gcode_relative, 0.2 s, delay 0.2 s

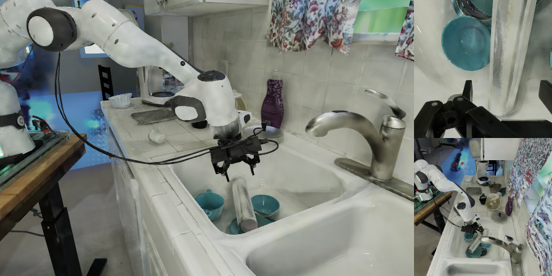R 796 -141 -51, 28 17 -94, -96 1 -29, 76. Camera 675 -878 367, 2 93 -36, 100 -2 0

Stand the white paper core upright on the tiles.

G91 G1 X0.0 Y0.0 Z0.0 A0.2 B0.0 C-0.1 S76.3
